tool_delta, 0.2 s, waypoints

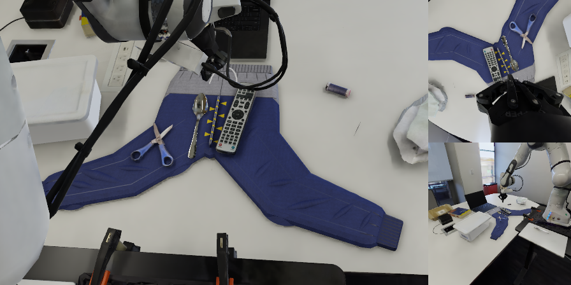R -104 670 584, 1 100 3, -83 -1 55, 0. Camera 850, -11 85 52, 99 13 0

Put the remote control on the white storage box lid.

R495485508499501492540
